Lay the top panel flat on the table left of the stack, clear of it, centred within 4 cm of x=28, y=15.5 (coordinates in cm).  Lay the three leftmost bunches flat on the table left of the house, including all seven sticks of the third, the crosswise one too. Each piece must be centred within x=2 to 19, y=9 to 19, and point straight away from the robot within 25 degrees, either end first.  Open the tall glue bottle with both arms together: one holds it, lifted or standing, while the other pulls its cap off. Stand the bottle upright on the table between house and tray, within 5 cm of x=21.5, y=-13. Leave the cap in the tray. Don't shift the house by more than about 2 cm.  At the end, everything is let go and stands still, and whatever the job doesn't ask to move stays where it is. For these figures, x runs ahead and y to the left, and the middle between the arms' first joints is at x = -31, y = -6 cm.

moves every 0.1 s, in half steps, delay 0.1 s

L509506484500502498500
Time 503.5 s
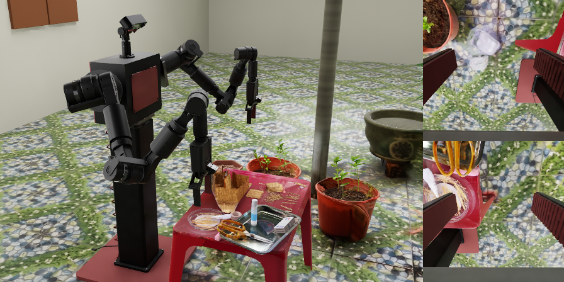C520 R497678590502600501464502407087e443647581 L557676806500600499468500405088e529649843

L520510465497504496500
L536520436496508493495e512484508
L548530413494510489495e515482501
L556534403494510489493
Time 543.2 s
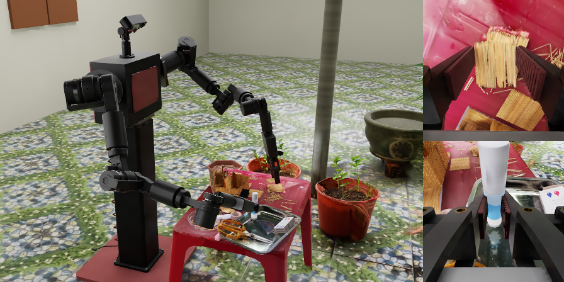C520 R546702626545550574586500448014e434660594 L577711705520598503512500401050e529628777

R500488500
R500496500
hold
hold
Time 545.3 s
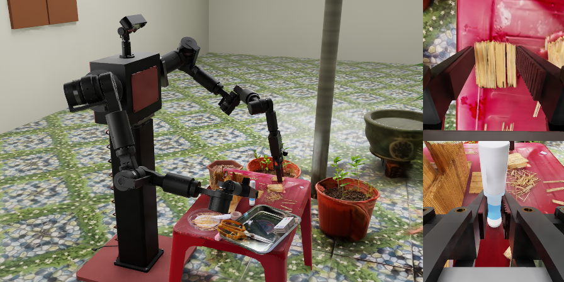C520 R547710665534550579592499461014e438663610 L587720725519598495473500404050e538636804

hold
hold
hold
L500498500500500500517
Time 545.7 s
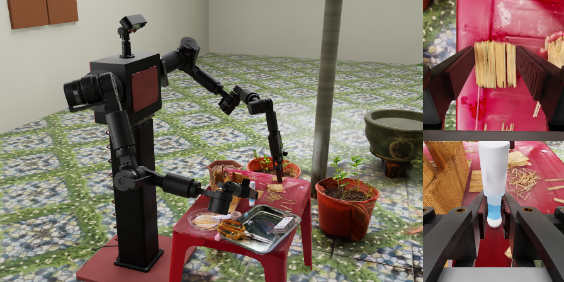C520 R547711665534550579592500461014e438663610 L587720725519598495473500404050e538636804

R500502500 L500498500500500500517
R500504500 L500498500500500500514
hold
L500480500
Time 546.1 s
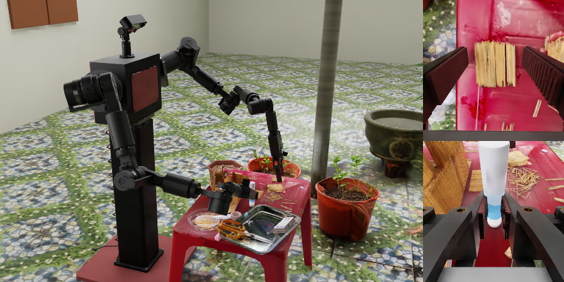C520 R547711665534550579592500461014e438663610 L587720725519598495473500404066e538636804

L500464500
L491436487495508497500
L481418475493514495500
L457430447487530486500
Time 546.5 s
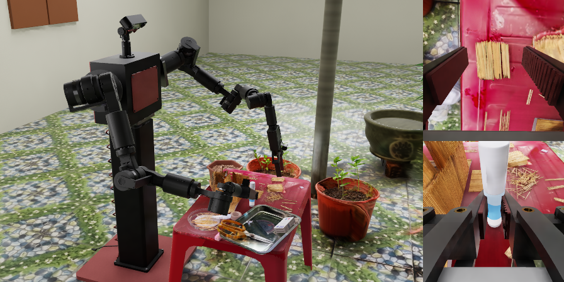C520 R547711665534550580592500461014e438663611 L585711724521598492469499405066e539635805

L435448421480546482500
L422460416480550480494
L422458418480548480494
L420460416478550480492
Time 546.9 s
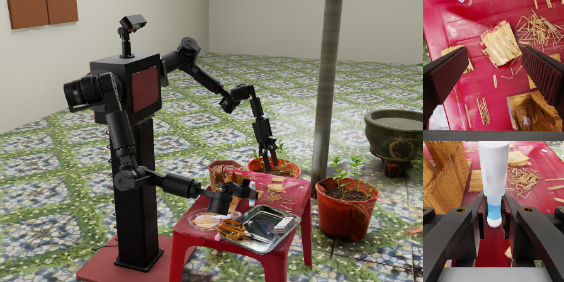C520 R547711665534550580592500461014e438663611 L570698705528591469437493423060e538637810

L422458416478550480500e484524520
L422460418480550480500e484522513
L420460414478548482500
L422460416478548482494
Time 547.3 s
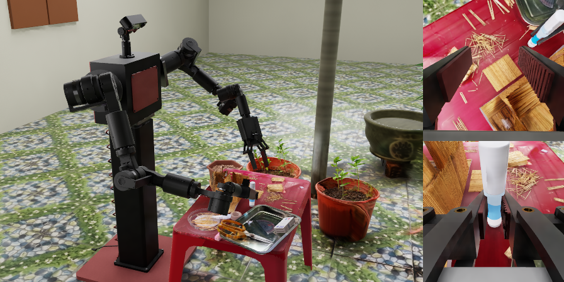C520 R547711665534550579592500461014e438663611 L556690690526581448414494448057e536641813

L425460419478546482494
L453490430485530489495
L480520441493516493500
L496528458497506496500
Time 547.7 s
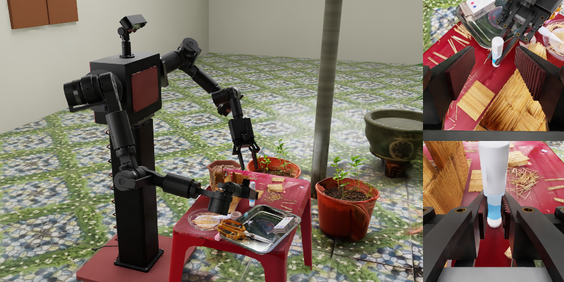C520 R547711665534550579592500461014e438663611 L544686672517571432403499475050e535642813

L501522473
L502512489
L499502496
hold
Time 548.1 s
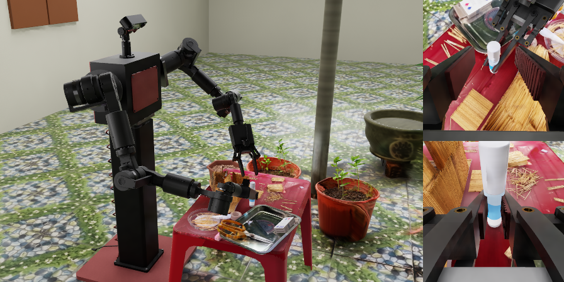C520 R547711665534550579592500461014e438663611 L544689669517571431403500476050e534643810

hold
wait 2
L503512495
L508522488
L508528480
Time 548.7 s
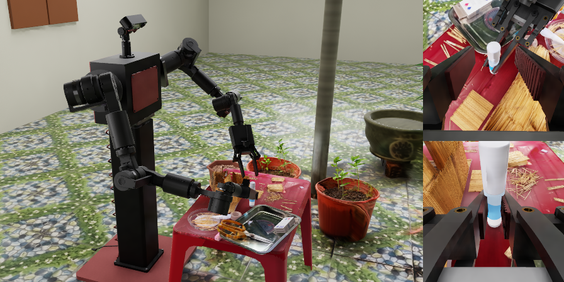C520 R547711665534550579592500461014e438663611 L545691668517571431403500476050e533643809

L507530476
L506526476
L504522479
L503514485500500500490
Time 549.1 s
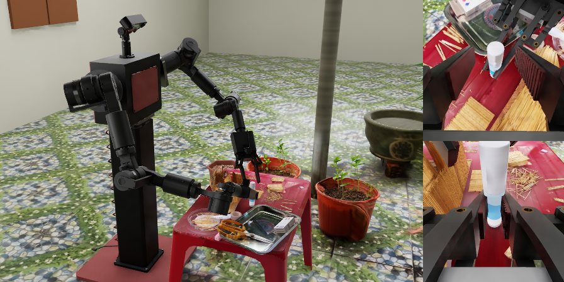C520 R547711665534550579592500461014e438663611 L546696664517571431403500476050e532644807

L502510489500500500490
L501504496500500500464
L500502498500500500473
L500500500500500500483
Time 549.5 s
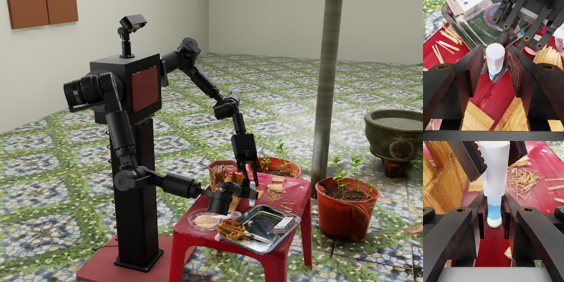C520 R547711665534550579592500461014e438663611 L547698662517571431403500476020e531644805

L500500500500500500492
L500500500500500500492
L500500500500500500492
L500490500
L500478500
L500470498
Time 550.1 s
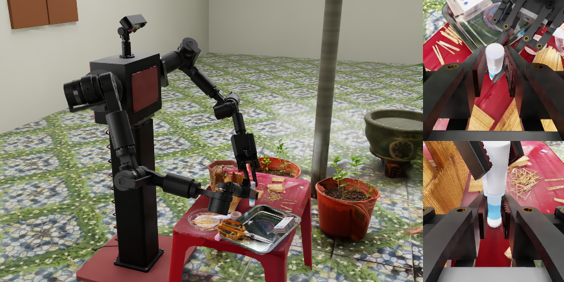C520 R548711666534550580592499461014e439663611 L547697662517571432403500476020e532643804

L502464498
L500464498
L500470500
L500482500
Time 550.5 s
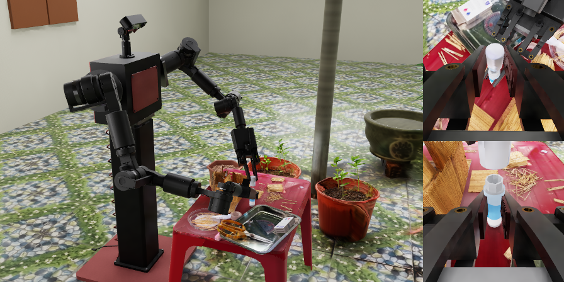C520 R548711665534550579592499461014e439663611 L547691662517571431403500476020e533642804

L502494500
hold
hold
R500500500500500500514 L514500489500504500490
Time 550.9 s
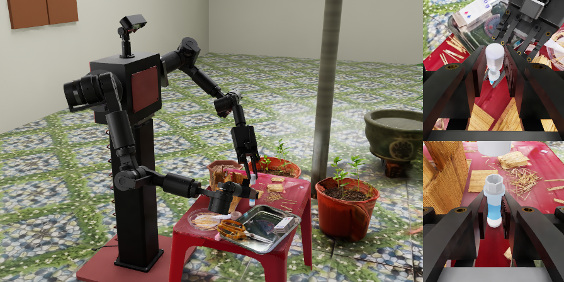C520 R548711665534550579592499461014e439663611 L547689662517571431403500476020e534640803

R500500498500500500510 L528502476502506500490
R500500498500500500524 L540502467500506500490
R500500500500500500517 L545502460500510500490
R500500500500500500518 L542512453500508502490
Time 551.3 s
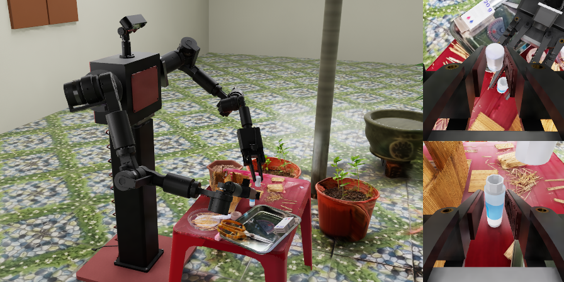C520 R548711665534550579592499461037e439663610 L554690656513571431401501483020e535637798

R500500500500500500508 L536518446500504502490
R493490485500500500505 L522536438
R486482470 L513548434498500500493
R476464442 L504552438498500500492
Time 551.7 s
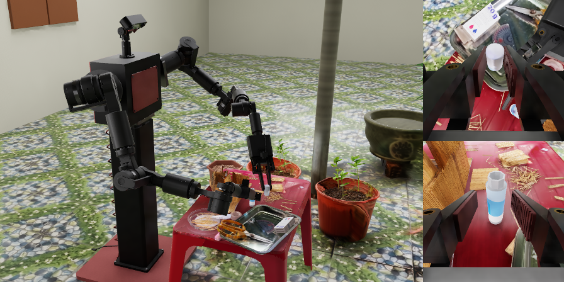C520 R546710663534551579592500461044e437663608 L560697644511571430401501485020e532632786

R466452421 L503554442500500502492
R455446407 L500546459500500502492
R444446405 L497538474500498502494
R440448406 L498538488
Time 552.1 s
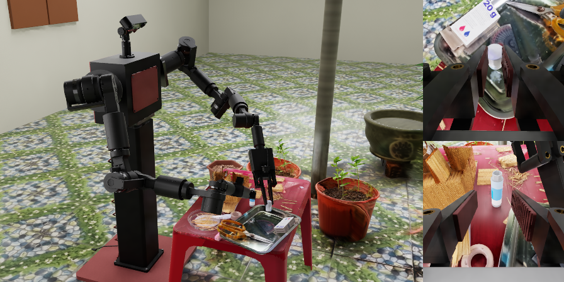C520 R537699646534550580592500461044e432663599 L560707636511571431401500485019e524631775

R439450408 L497538495500500500493
R448458423 L500534500500500500492
R456466435 L500530500500498502492
R469476457 L498516498500498502492
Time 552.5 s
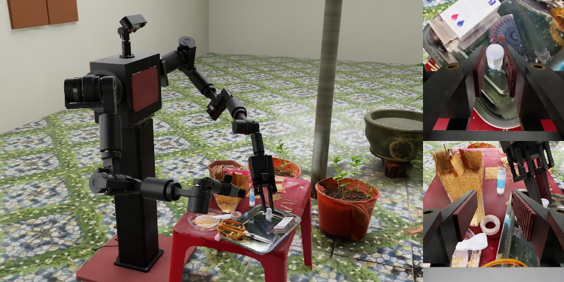C520 R527691631534550579592500461044e426662591 L561713635511571431401501485020e521632772

R480484471 L498506500
R491492485 L498504502
R499498494 L498504502
hold
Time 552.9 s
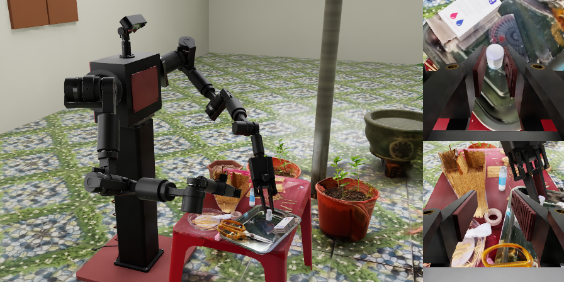C520 R524688626534551579592500461044e424661588 L561713634511571430401500485020e520632771

hold
L498502500500500500523
L498500502500500500523
L498500502500500500519
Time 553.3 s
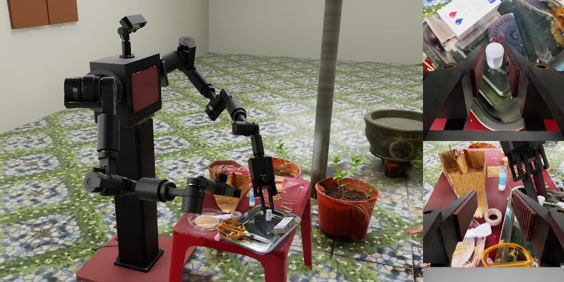C520 R524688626534551579592500461044e424661588 L560714635511571430401500485031e520632771

hold
L502482502
L503466504
L509436515
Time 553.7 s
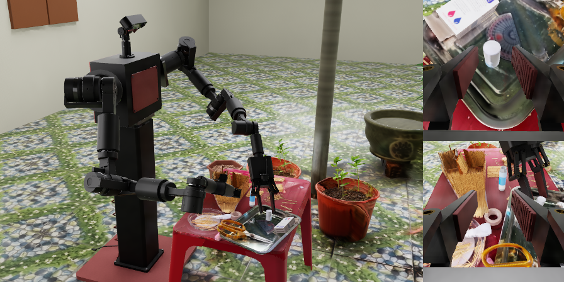C520 R524688626534551579592500461044e424661588 L559712635510571430401499484042e522632773

L513412522e560474545
L525408542e567474560
L530412559
L530428559
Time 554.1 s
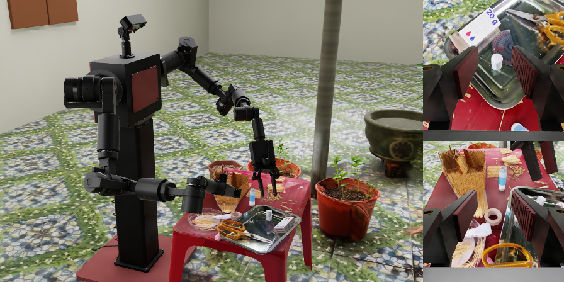C520 R524688626534551579592500461044e424661588 L562693643510571431401499485042e533628784

L526442550
L519462535
L515474522
L506488511
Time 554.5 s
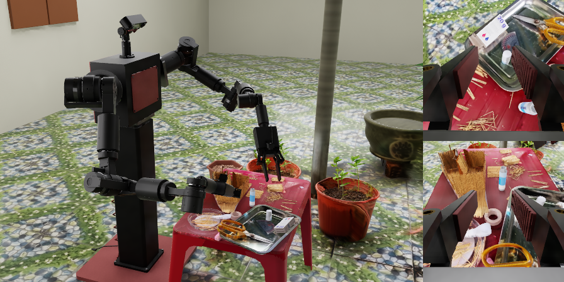C520 R524688626534551579592500461044e424661588 L566685650511571430401500485042e539627792

L503496504
hold
hold
hold
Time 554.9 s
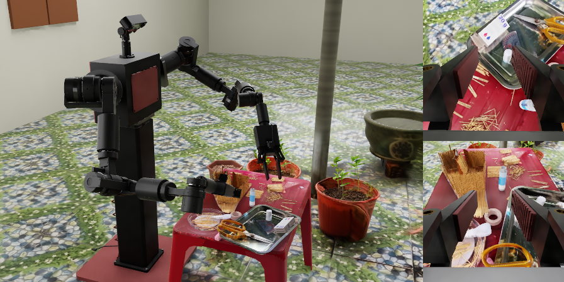C520 R524688626534551579592500461044e424661588 L566684651511571430401500485042e540626793

hold
hold
hold
hold
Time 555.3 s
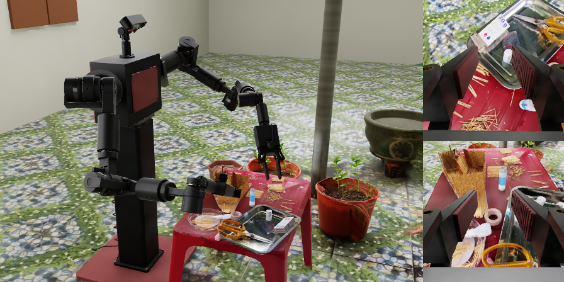C520 R524688626534551579592500461044e424661588 L566684651511571430401500485042e540626793

hold
hold
hold
hold
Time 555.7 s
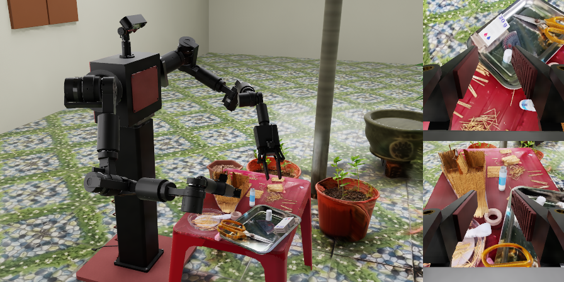C520 R524688626534551579592500461044e424661588 L566684651511571430401500485042e540626793

hold
hold
hold
hold
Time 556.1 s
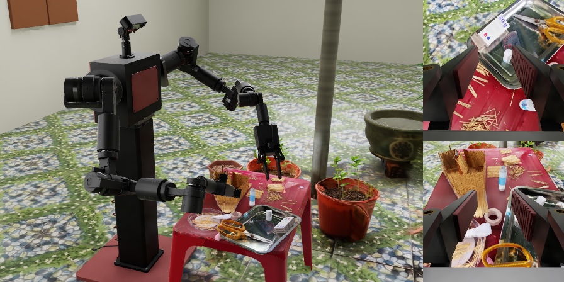C520 R524688626534551579592500461044e424661588 L566684651511571430401500485042e540626793

done
